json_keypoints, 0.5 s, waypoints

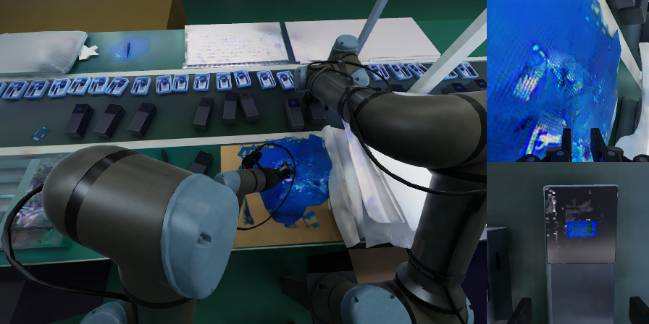R 735 -384 28, 1 0 -100, 0 -100 0, 87. L 413 -201 48, 34 -74 -57, 24 -52 82, 21. Camera 112 -14 746, 46 -3 -89, -6 -100 0
{"right": {"points": [734.0, -383.7, 148.2, 735.0, -330.3, 28.0, 734.7, -437.7, 28.3]}, "left": {"points": [371.8, -112.0, 117.1, 418.0, -211.9, 65.2, 408.3, -190.5, 31.5]}}

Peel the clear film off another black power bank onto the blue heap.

{"right": {"points": [733.8, -383.7, 172.9, 734.7, -330.3, 52.8, 734.4, -437.7, 53.0]}, "left": {"points": [363.3, -94.0, 137.3, 414.8, -204.0, 101.6, 395.5, -161.9, 35.4]}}
